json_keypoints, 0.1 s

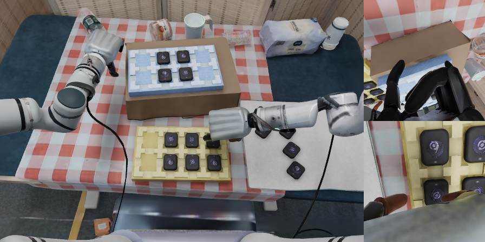R 339 -114 63, 0 1 -100, 8 100 1, 47, tips -5 88 130, -13 126 157, -17 76 90, -33 82 79, -47 83 64. L 555 203 141, 21 -41 -89, 96 -9 27, 74, tips 30 82 134, 44 144 144, 33 86 79, 49 84 69, 60 88 52. Camera 13 15 723, 50 -2 -87, 0 -100 2
{"right": {"points": [339.2, -114.6, 183.4, 336.0, -147.3, 63.2, 341.2, -80.4, 63.6], "thumb": [-5.4, 87.7, 130.2], "index": [-13.4, 126.1, 156.8], "middle": [-17.4, 75.9, 90.0], "ring": [-32.5, 82.1, 78.9], "little": [-47.2, 83.1, 64.4]}, "left": {"points": [530.1, 252.0, 247.9, 600.6, 198.7, 154.0, 510.1, 207.1, 128.6], "thumb": [30.1, 81.9, 134.3], "index": [44.3, 144.4, 143.5], "middle": [32.8, 85.7, 78.9], "ring": [49.4, 84.4, 69.2], "little": [59.6, 88.3, 52.1]}}

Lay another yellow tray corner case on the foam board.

{"right": {"points": [341.7, -105.7, 181.5, 340.5, -142.0, 61.3, 343.6, -68.0, 61.7], "thumb": [-5.4, 87.9, 129.9], "index": [-13.5, 125.8, 156.7]}, "left": {"points": [530.3, 251.8, 248.0, 600.5, 198.5, 154.1, 510.6, 207.0, 128.9], "thumb": [30.1, 81.7, 134.5], "index": [44.3, 144.7, 143.5]}}
